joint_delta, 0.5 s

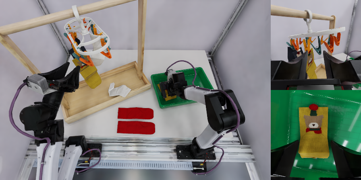R joints 16 99 48 -1 -3 -4, 374 -193 24, 60 22 -77, 36 -93 1, 86. L joints 6 27 40 18 24 -14, 224 255 453, 81 -32 49, -37 -93 0, 39. Camera -121 8 864, 51 2 -86, 2 -100 -1

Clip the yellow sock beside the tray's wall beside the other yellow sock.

R500527534506502503501 L500500500500500500501
